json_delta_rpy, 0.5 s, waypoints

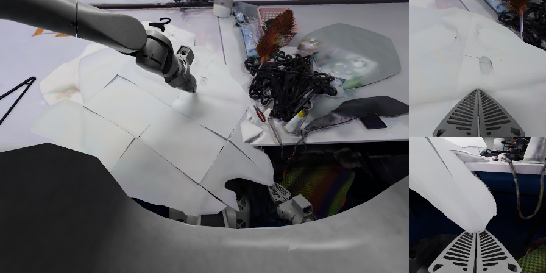R 88 -265 -111, 84 31 -45, 34 -94 -1, 0. L 437 82 121, 49 -21 -85, -41 -91 0, 0. Base. Head 0 60. Camera -110 26 653, 50 1 -87, 0 -100 -1

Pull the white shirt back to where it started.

{"right": {"position": {"x": 1.9, "y": 2.7, "z": -7.6}, "rotation": {"roll": -0.2, "pitch": 0.6, "yaw": -0.3}}, "left": {"position": {"x": -1.7, "y": 0.4, "z": 12.7}, "rotation": {"roll": 0.0, "pitch": 0.3, "yaw": 0.0}}}
